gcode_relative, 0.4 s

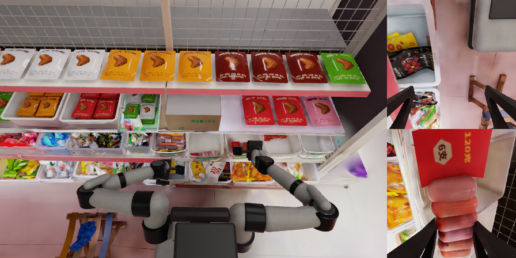R 432 -273 405, 66 3 -75, 75 0 66, 42. L 297 180 294, -2 -1 -100, -100 0 2, 90. Camera -156 21 1486, 54 1 -84, 3 -100 1

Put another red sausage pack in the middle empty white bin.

T1 G91 G1 X9.7 Y-106.2 Z-8.8 A1.1 B-3.4 C-0.2 S35.4
T2 G91 G1 X0.0 Y0.0 Z0.0 A0.0 B0.0 C0.0 S89.4
